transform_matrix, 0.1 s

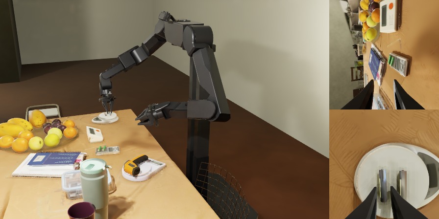R 453 -350 49, 0 42 -91, 100 0 0, 19. L 388 93 144, 86 -34 -39, -42 -1 -91, 27. Base. Camera 833 1705 817, -32 -88 -34, -94 34 0
right matrix: -0.002 1.000 0.000 0.453 0.905 0.002 0.424 -0.350 0.424 0.001 -0.905 0.049; gripper: 0.019
left matrix: -0.304 -0.419 0.856 0.388 -0.941 -0.005 -0.337 0.093 0.146 -0.908 -0.393 0.144; gripper: 0.027
base: 0.000 0.000 0.000

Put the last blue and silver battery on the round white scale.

right matrix: 0.007 1.000 -0.016 0.450 0.906 0.001 0.423 -0.348 0.422 -0.018 -0.906 0.051; gripper: 0.020
left matrix: -0.305 -0.418 0.856 0.388 -0.942 -0.003 -0.337 0.093 0.143 -0.908 -0.393 0.144; gripper: 0.028
